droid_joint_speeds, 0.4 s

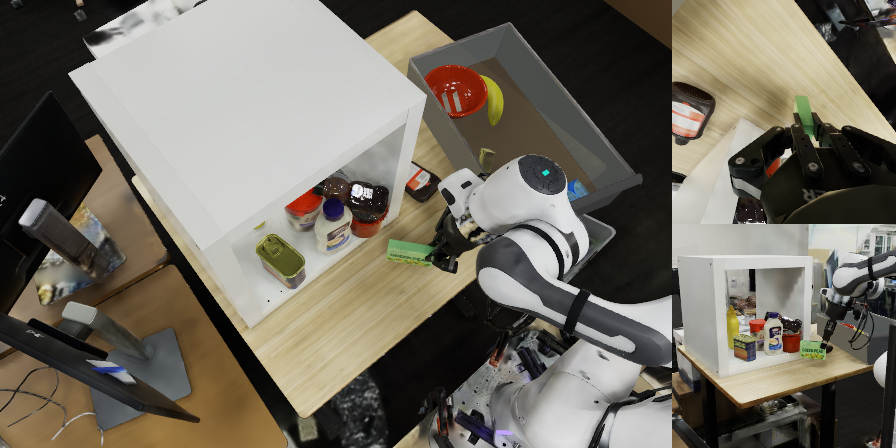R joints 8 -49 -15 -160 0 126 -44, 355 -5 97, 23 18 -96, -65 76 -1, 19. Camera 172 392 1031, 34 -28 -90, -64 -76 -1

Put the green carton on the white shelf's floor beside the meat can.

[0.02, 0.11, 0.46, 0.04, 0.16, 0.15, 0.75, 1.00]
